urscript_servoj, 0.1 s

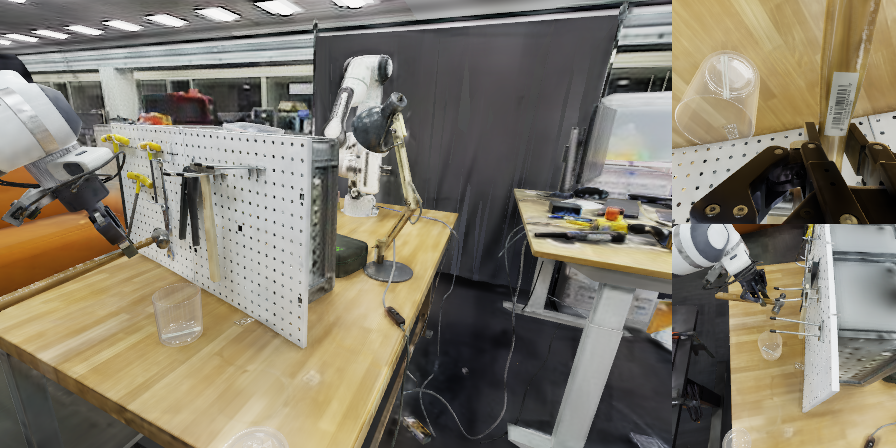R joints 30 12 -6 -140 -58 160 101, 489 197 168, 38 -18 -91, 42 91 -1, 24. Camera 150 -494 433, 83 48 -29, 51 -86 3
servoj([0.5210, 0.2046, -0.1097, -2.4433, -1.0141, 2.7875, 1.7619])
rq_move(185)

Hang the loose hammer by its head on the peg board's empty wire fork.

servoj([0.5949, -0.1312, -0.1061, -2.6617, -1.3051, 2.5251, 2.0848])
rq_move(255)
